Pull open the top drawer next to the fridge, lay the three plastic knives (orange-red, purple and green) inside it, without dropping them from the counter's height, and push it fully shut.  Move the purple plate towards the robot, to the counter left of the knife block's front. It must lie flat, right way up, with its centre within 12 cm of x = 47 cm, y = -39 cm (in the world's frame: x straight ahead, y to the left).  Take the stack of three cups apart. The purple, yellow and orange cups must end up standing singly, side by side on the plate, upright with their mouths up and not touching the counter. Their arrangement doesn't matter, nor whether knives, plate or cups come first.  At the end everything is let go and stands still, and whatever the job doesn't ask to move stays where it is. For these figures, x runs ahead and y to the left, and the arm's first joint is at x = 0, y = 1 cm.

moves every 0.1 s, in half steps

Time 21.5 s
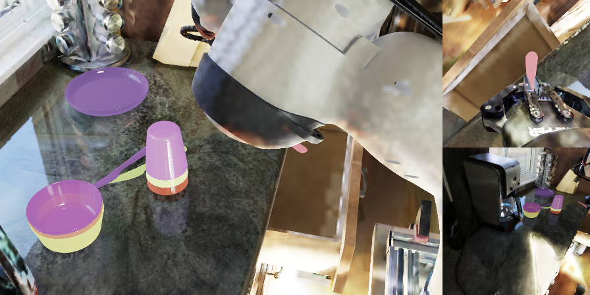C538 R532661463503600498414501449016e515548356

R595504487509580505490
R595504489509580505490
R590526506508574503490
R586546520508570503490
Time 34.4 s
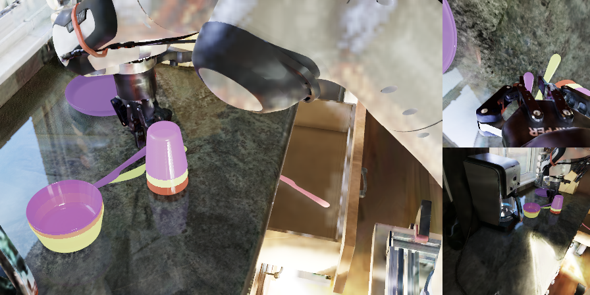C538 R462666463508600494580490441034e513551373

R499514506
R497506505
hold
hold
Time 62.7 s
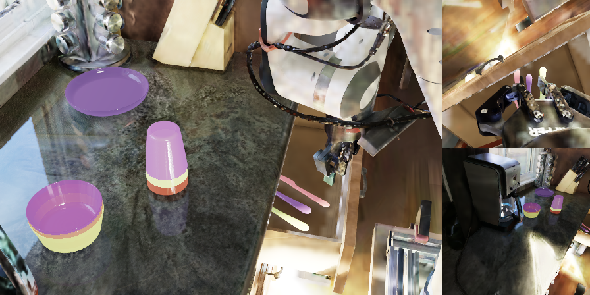C538 R558682461500600506428504431035e533534382

R619464481489522512500
R623500473485530508500
R628520474482534504500
R583554484488530504500
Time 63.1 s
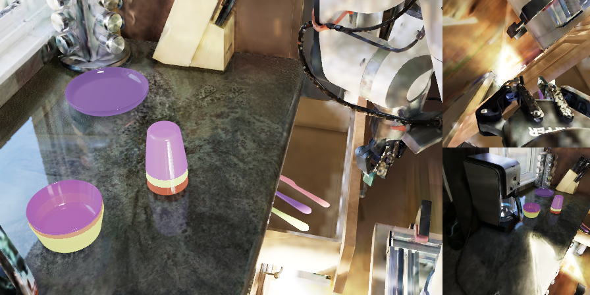C538 R577681456496600501417497445035e543530387

R538584497499522504500
R483582510503512506500
R457566524505504505500
R431546538506498513500
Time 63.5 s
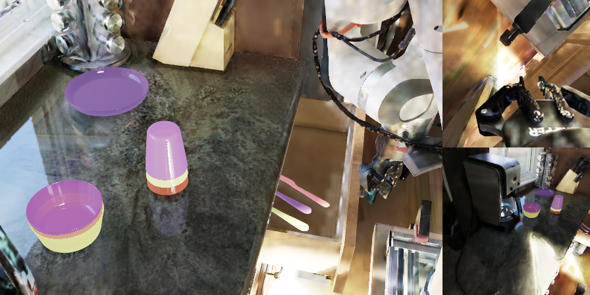C538 R575690453490600501412492453035e543534396

R412532549509496523500
R394524553511496535500
R371520558512496545500
R359520562513496553500
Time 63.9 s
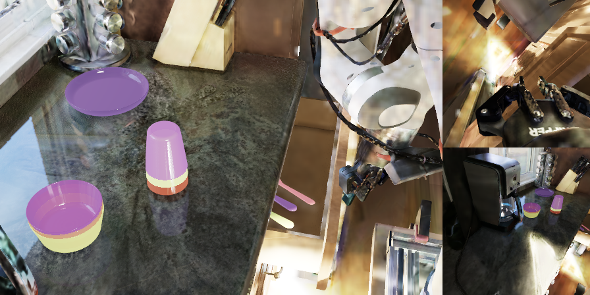C538 R564694456478597506414483453034e542536399

R355520563516494556500
R361524560516494560500
R371528556517494564500
R386532552519496566500
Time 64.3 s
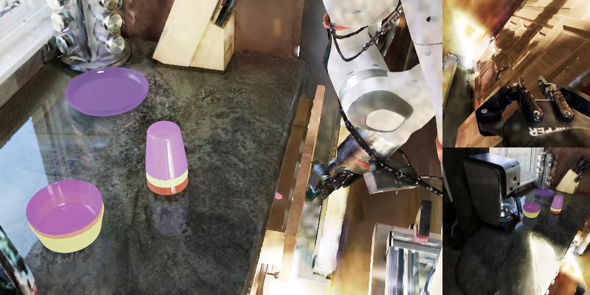C538 R545696461450586512422462451034e543539405

R400536550519496566500
R417534544516496556500
R429534540514496544500
R438530535510496531500
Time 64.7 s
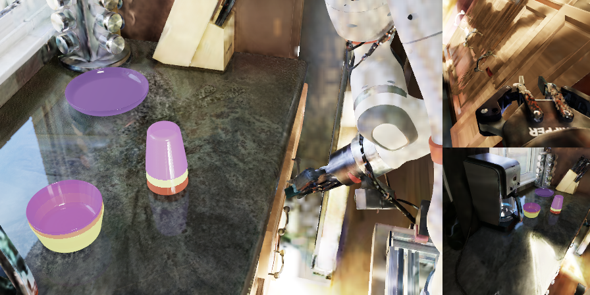C538 R535699465430569518434447447034e544546414

R439524529507496521500
R441520524504494516500
R441516522504494514500
R452514519503494510500
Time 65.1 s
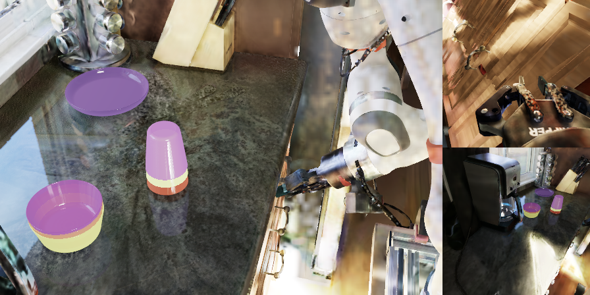C538 R529700467426565519437444446034e543550417

R466514515503496508500
R475512512501496508500
R475512512501496508500
R473512512501496508500
R475512512501496508500
R475512512501496508500
R475512512501496508500
R491500507500496500492
R508490503497496492492
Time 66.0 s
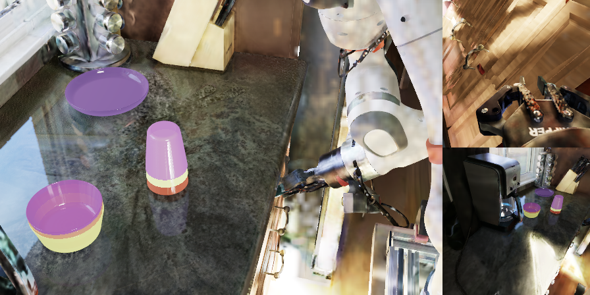C538 R529700468426564519437444446029e543549416

R541464492493498479494
R572440480487500465500
R573402470483508468500
R557372462482514474500
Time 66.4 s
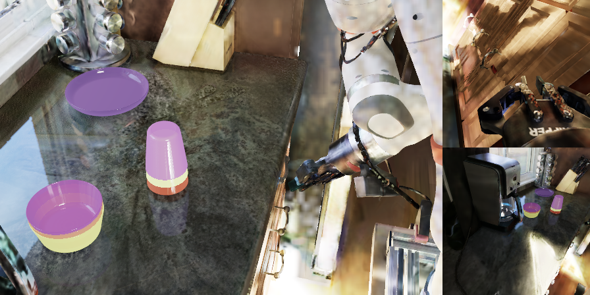C538 R539694468438576517428453450026e546541409

R530352457482522486500
R512346456483526496500
R487350463484530502500
R470356474484532504500
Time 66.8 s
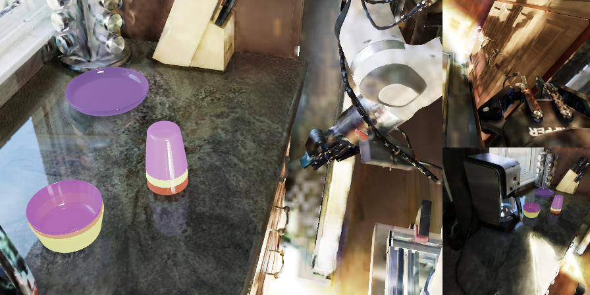C538 R542675464446582518419454465026e560525392

R444372490485534506500
R424386505485534506500
R402410522484534504500
R390432534484532500500
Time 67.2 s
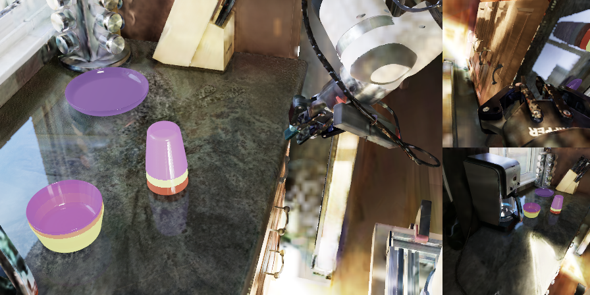C538 R531659465446582522416449484026e574519380

R379456547486532498500
R375472562485530496500
R372484570485530494500
R372494578485530492500
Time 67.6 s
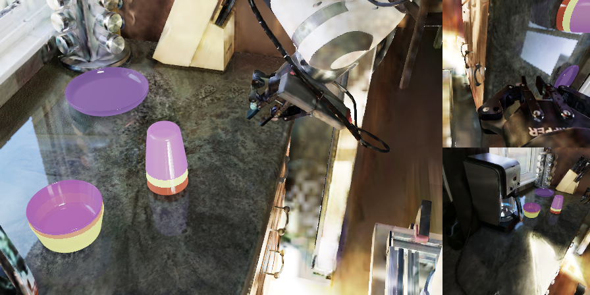C538 R512652470448582524416446502026e569519379

R372502580484530490500
R370506581484532490500
R370510581484532490500
R370510581486530490500
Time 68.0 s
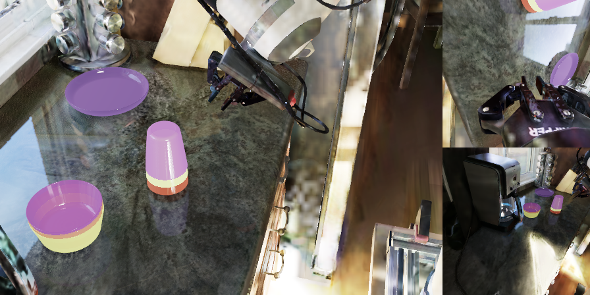C538 R493648479453584525417448520026e557522382

R370512579486530490500
R370516579487530492500
R367526577485530492500
R367536575485530492500
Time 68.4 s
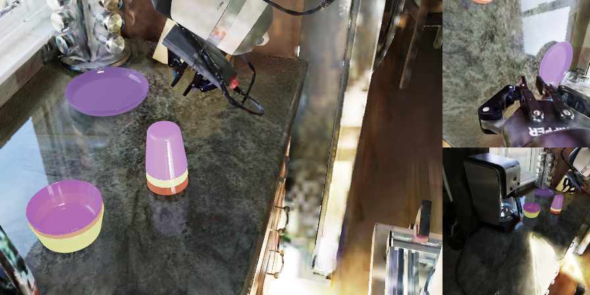C538 R475646488457586527422449536026e543528384

R376550570483528492500
R386560564484526490500
R412564553486518490500
R433562542488514489500
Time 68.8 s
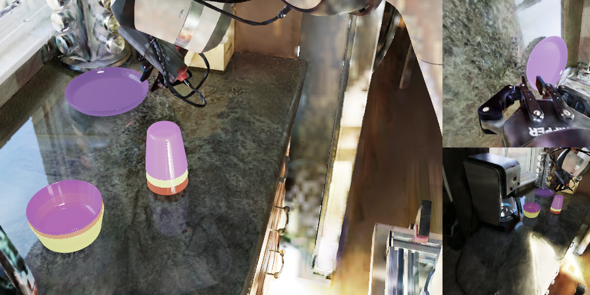C538 R459649495460588528428452550026e531537387

R459552528492506489500
R478542517493502491500
R489534508493498491500
R494530503493496493500
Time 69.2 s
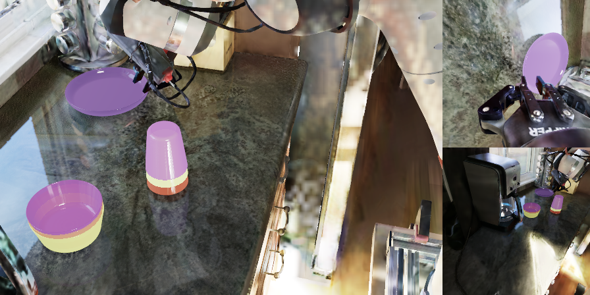C538 R456651498462588528429453553026e526542388

R496528499493496493500
R497530496493496493500
R498528498495496493500
R498522502497498494500
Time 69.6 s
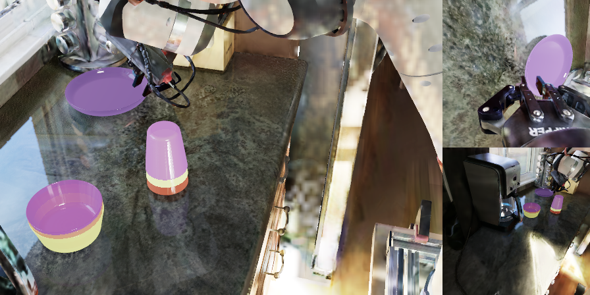C538 R456654497464590526427456553026e525543388

R499512504
R499504504
hold
R500494500
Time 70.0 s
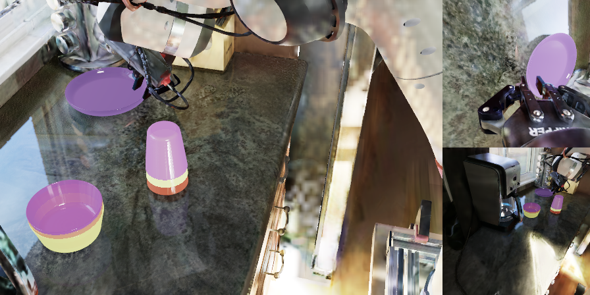C538 R455656498465590525427457553026e524545389

R502494498
R501496496
R501496494
R501496494
R501496494
R501496494
R501496494
R501496494
R501498494
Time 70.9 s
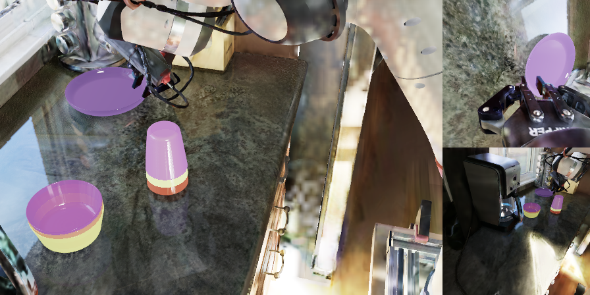C538 R455655499465590526427457553026e524545389

R503500494
R503502494
R503502495
R501502496
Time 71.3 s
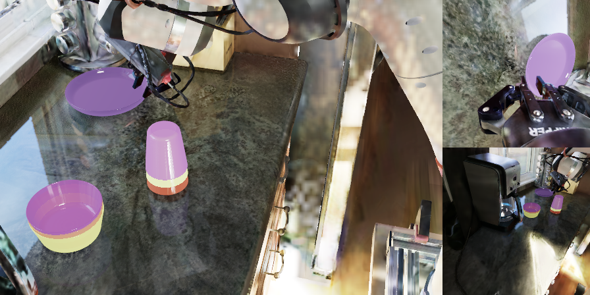C538 R456655498465590525427457553026e524544389

hold
hold
hold
hold
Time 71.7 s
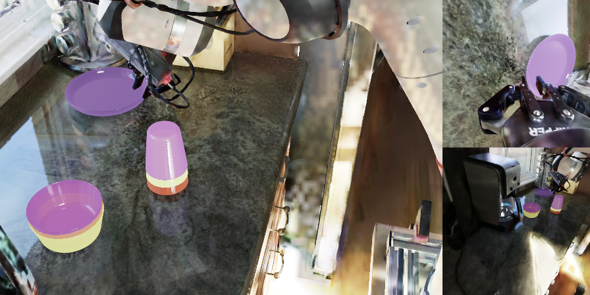C538 R455655498465590525427457553026e524544389

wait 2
R494516501
R488530498
R482546502
R480558513
R481558525
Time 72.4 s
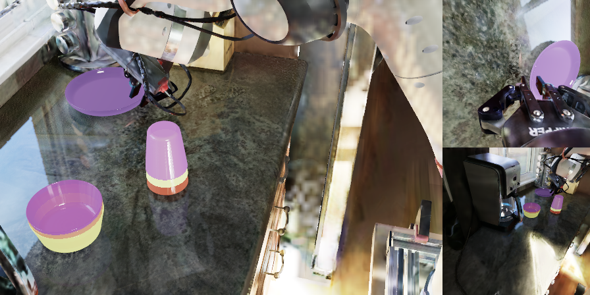C538 R454659495465591523426458553026e523545389

R480554533504502501500
R481538535506502503500
R483526535506502503500
R484516530506502503500
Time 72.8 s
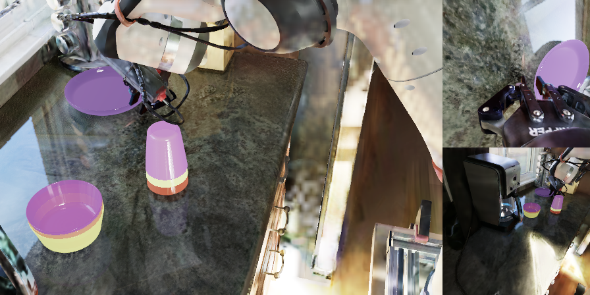C538 R453663495466591523426459553026e522548391

R486512528505502503500
R489514526
R489514526
R491514521
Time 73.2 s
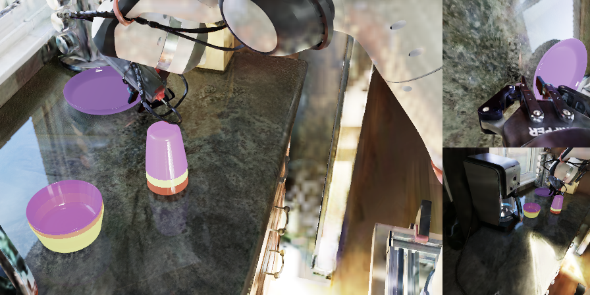C538 R452664497465590524427457553026e521549391

R494514515
R497512508
R500510502
R502506498
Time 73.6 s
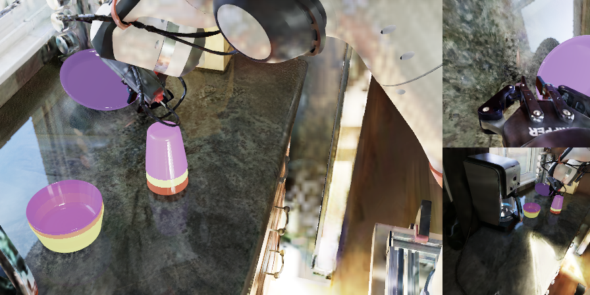C538 R451665499465590525427456553026e520551392

hold
R499496496
R499496496
R499496496
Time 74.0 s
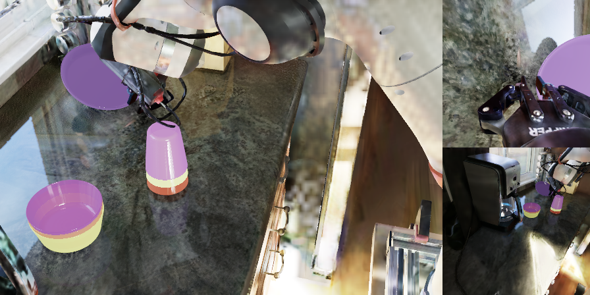C538 R451666499465590526427456553026e519552392

R499496496
R499496496
R499496496
R501496496
R501496496
R501496496
R501496496
R501496496
R501498496
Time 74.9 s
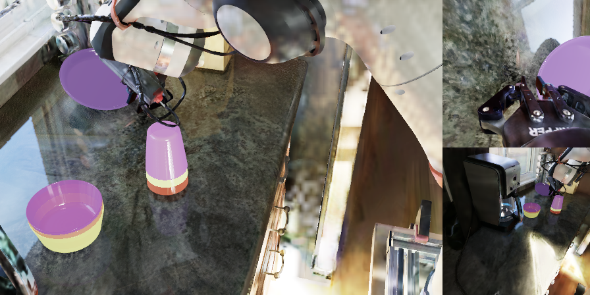C538 R451665499464590526427456553026e520551392

R503500495
R503502495
R506504497
R506502497
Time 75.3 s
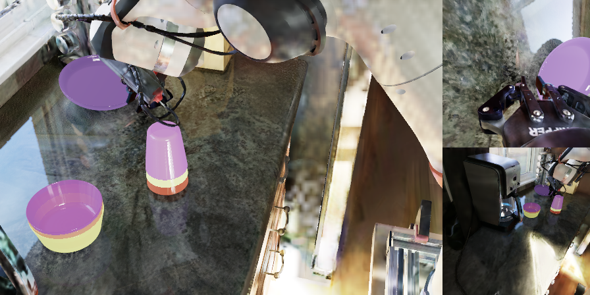C538 R451665499464590525427456553026e520551392

R504502497
hold
hold
hold
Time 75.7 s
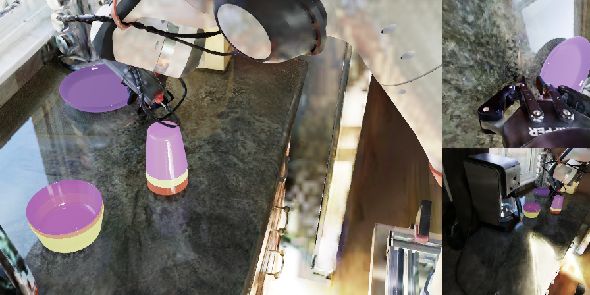C538 R452666499465590525427457553026e520551392

hold
R498496502
R498496502
R507476495502492500500
R515456490502484500500
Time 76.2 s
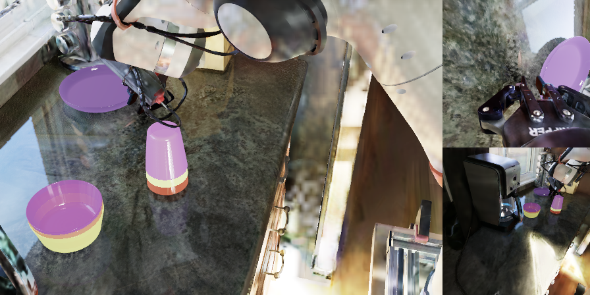C538 R452665498464590525426456552026e520551393

R510442511500470500500
R503434534498458500500
R490458558498460500500
R476488576500466500500
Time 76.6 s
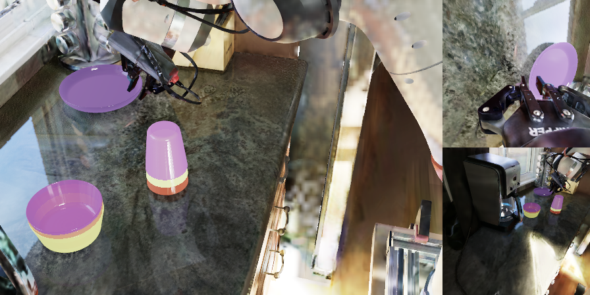C538 R452657501460590518419456538026e524548395

R466524563500478498500
R460554548501488496500
R460570534501494496500
R461570526503496495500
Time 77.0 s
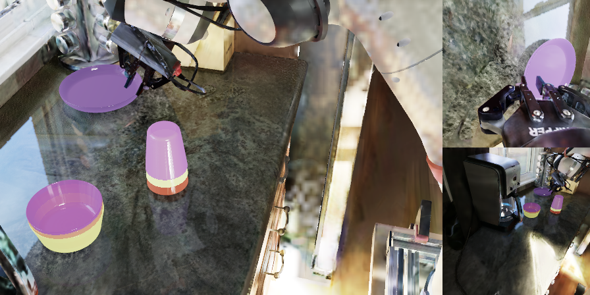C538 R449660506458590514416456533026e524552401

R469552524
R480532527
R486516528
R489510526
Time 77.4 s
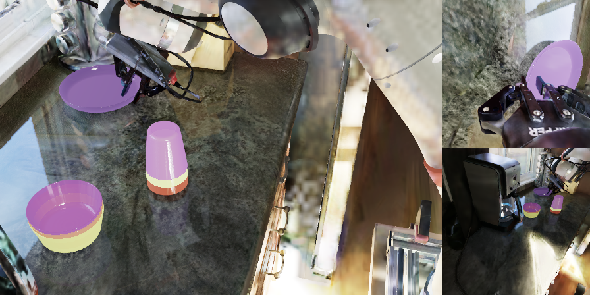C538 R447664506459590514415457531026e522556402

R489510524
R491512519
R490514516
R493512511
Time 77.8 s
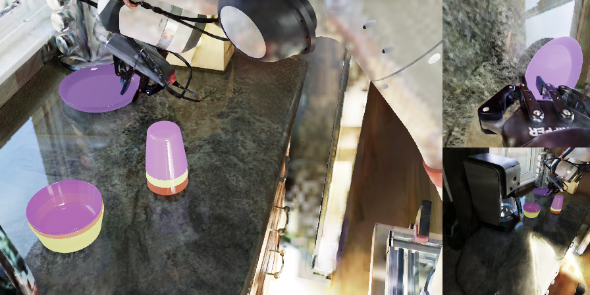C538 R446665508459590515415456531026e521558403

R495508509
R497502505
hold
hold
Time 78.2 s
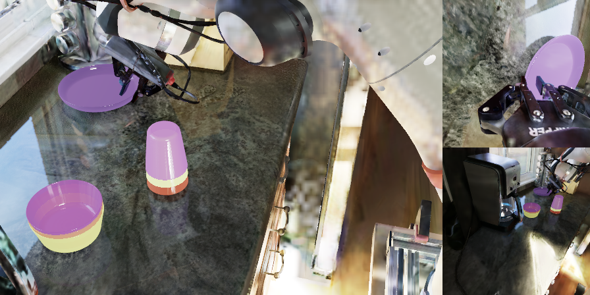C538 R446666509459590515415456530026e521559403

hold
hold
R509482495498510500500
R517464492498518500500
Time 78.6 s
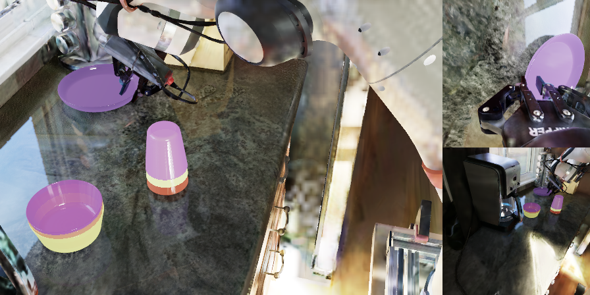C538 R446665510459590516417456533026e521559403

R526446472500530500500
R538430450500540498500
R531454433497538496500
R524484424497532496500
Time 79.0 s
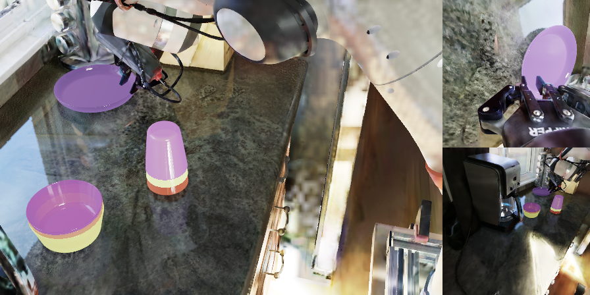C538 R446659508461589524425454548026e520555397

R518516443497518496500
R518536467497510494500
R516538488497504494500
R510534503
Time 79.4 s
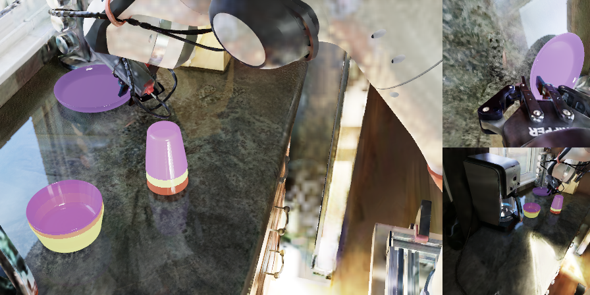C538 R447663502464590525427456553026e518554394

R506522503
R501510504
hold
hold
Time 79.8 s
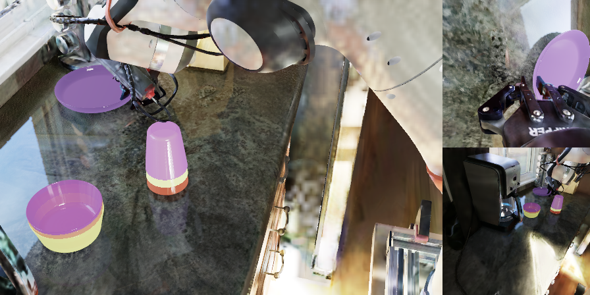C538 R447666503465590525427457553027e518555394

hold
hold
R500498500500500500474
R500498500500500500474
R500500500500500500477
